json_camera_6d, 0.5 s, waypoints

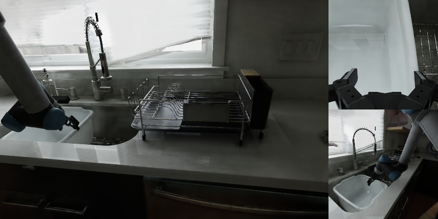R -462 95 1006, 15 62 77, 98 3 -22, 85. Camera 660, -6 -91 -40
{"arm": {"position": [-0.462, 0.095, 1.006], "rotation": [0.153, -0.784, 0.602, 0.976, 0.025, -0.215], "gripper": 0.085}}

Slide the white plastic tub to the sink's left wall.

{"arm": {"position": [-0.502, 0.094, 1.015], "rotation": [0.152, -0.784, 0.602, 0.977, 0.027, -0.212], "gripper": 0.085}}
